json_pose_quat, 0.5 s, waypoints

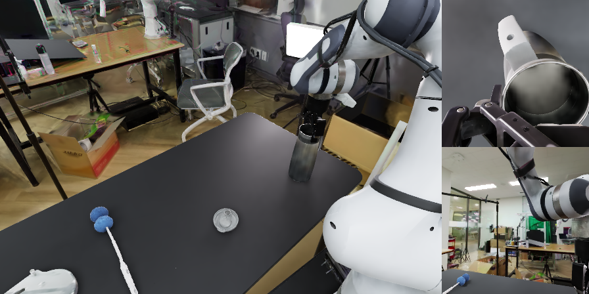R 472 -387 209, 0 1 -100, -86 51 1, 88. Camera -10 342 803, 64 -44 -63, -56 -83 0
{"arm": {"position": [0.472, -0.387, 0.209], "rotation": [0.002, -0.493, 0.870, 0.005], "gripper": 0.088}}

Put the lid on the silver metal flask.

{"arm": {"position": [0.467, -0.361, 0.261], "rotation": [-0.012, -0.518, 0.855, -0.010]}}
